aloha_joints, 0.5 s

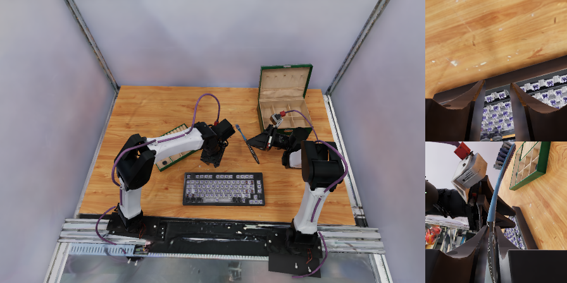R joints 3 118 46 77 -75 78, 354 -115 134, 21 98 2, 29 -4 -96, 9. L joints -46 111 85 -51 -7 -32, 272 29 64, 23 -8 -97, -23 -97 3, 29. Camera -146 -47 954, 50 9 -86, 13 -99 -3
[-0.807, 1.932, 1.487, -0.891, -0.118, -0.559, 0.33, 0.048, 2.052, 0.806, 1.344, -1.309, 1.360, 0.10]

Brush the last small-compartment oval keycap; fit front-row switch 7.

[-0.635, 1.961, 1.588, -1.021, -0.194, -0.853, 0.32, 0.042, 2.051, 0.807, 1.342, -1.308, 1.359, 0.00]
